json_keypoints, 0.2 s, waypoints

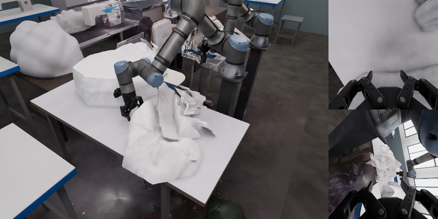R 258 261 144, -17 91 -37, 15 40 90, 88. L 330 884 7, -24 3 -97, -10 -99 0, 88. Camera -351 1600 810, 44 -66 -61, -83 -56 1
{"right": {"points": [278.2, 151.5, 189.1, 249.4, 239.6, 95.7, 265.8, 282.4, 193.0]}, "left": {"points": [359.0, 880.7, 123.6, 324.3, 830.6, 7.0, 335.5, 937.6, 7.5]}}

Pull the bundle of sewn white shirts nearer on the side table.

{"right": {"points": [277.6, 156.8, 180.0, 248.2, 246.0, 88.0, 262.1, 287.2, 186.4]}, "left": {"points": [346.1, 883.8, 111.3, 311.5, 832.8, -4.9, 320.2, 940.1, -4.7]}}
